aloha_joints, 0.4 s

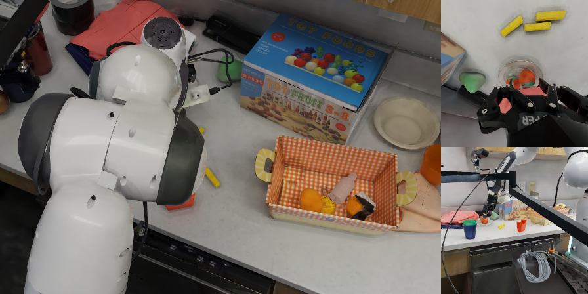R joints 17 38 17 -106 -6 164 -25, 597 420 68, 23 31 -92, -86 51 -4, 70. Camera 66 -216 1060, 42 36 -84, 66 -76 0
[0.303, 0.664, 0.300, -1.853, -0.107, 2.864, -0.438, 0.80]

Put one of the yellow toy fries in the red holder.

[0.359, 0.574, 0.213, -1.873, -0.085, 2.698, -0.146, 0.65]
